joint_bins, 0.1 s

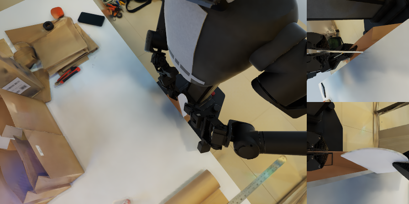R joints 36 -28 29 -103 31 -6 40, 42 2 -57, 0 74 -67, 100 0 0, 1. L joints 46 50 -11 -127 154 17 51, 60 80 75, -15 -73 -66, 89 -40 24, 2. Camera 340 194 875, -18 -26 -95, -82 58 0

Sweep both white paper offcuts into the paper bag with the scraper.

128 128 128 128 128 128 128 0 131 129 131 124 130 126 129 0
